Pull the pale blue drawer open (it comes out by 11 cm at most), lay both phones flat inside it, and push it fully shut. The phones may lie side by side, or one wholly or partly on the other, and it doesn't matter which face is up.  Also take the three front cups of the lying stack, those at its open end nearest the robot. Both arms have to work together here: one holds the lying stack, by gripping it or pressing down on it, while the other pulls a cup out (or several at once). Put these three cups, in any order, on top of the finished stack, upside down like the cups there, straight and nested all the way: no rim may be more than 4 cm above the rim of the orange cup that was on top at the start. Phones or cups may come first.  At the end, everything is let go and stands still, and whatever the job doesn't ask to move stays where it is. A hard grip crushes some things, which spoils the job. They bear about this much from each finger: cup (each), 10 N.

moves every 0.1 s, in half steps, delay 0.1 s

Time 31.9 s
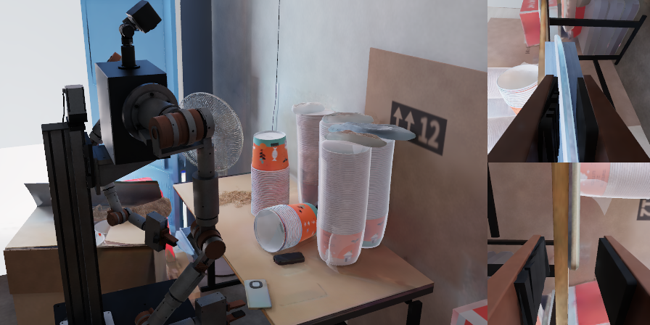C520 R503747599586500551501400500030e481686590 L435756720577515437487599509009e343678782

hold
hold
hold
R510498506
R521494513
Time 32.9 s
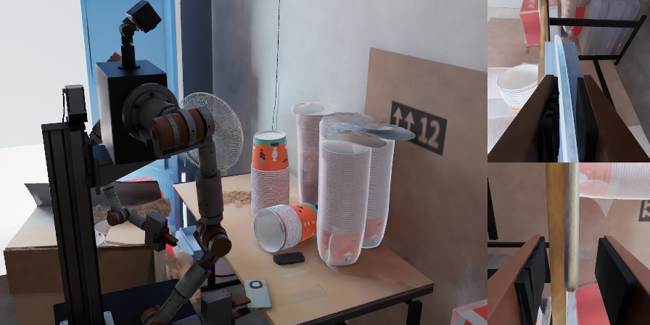C520 R508746602586501551501400499030e485685592 L435756720577515437487599509009e343678782

R514498508501500498470e513496494
R504500501501500498470e506498490
R501500498498500499489
R500500500500500500490
R500500500500500500490
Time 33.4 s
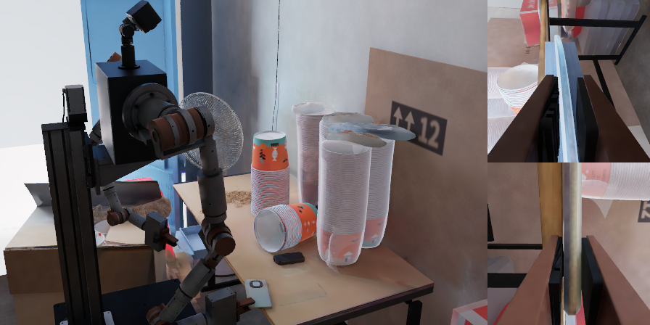C520 R511746604586499551500400499010e489684593 L435756720577515437487599509009e343678782

R500500500500500500490
R493480502
R487458501499500502490
R470446527497496514490
R457442554496492522490
R450440566497490525491
R450440566496490522491e568474469
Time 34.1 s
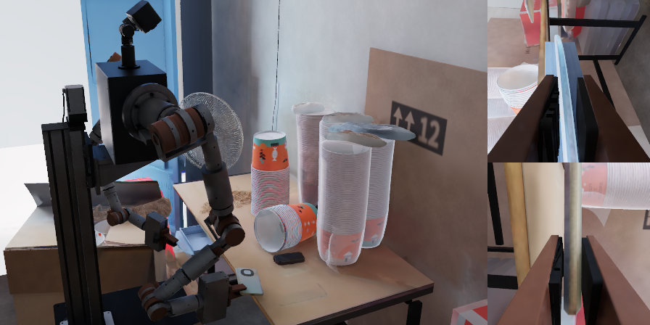C520 R502734610583511554511401504010e496681601 L435756720577515437487599509009e343678782

R456438556496494522491e554478478
R452440561497492525491
R473466535499496514491
R496490511e506496496
Re504500489
